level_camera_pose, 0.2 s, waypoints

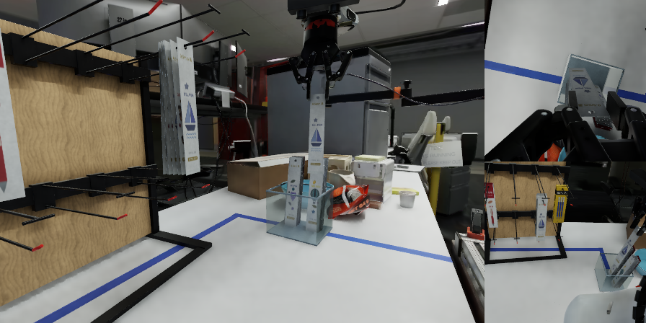R 173 -72 570, -8 98 -18, -93 -1 36, 33. Camera 267, 0 13 99, 100 2 0
R543482393492598482407499536033

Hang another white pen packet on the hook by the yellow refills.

R542477384498599486401500512001
